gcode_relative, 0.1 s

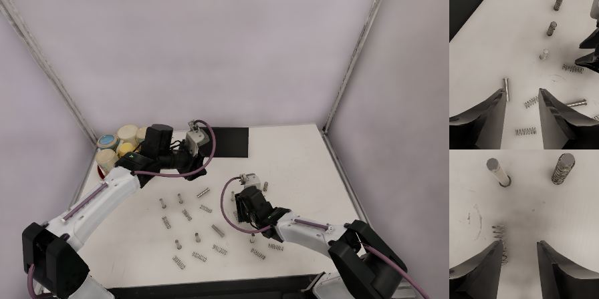R 304 -119 52, 72 21 -66, 21 -97 -8, 39. L 373 25 234, 41 -72 -56, -86 -51 1, 36. Camera -105 -46 859, 66 -1 -75, -5 -100 -3

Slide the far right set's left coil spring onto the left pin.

T1 G91 G1 X-2.3 Y2.5 Z-1.7 A-0.4 B-0.6 C0.6 S37.8
T2 G91 G1 X0.0 Y0.0 Z0.0 A0.0 B0.0 C0.0 S36.7
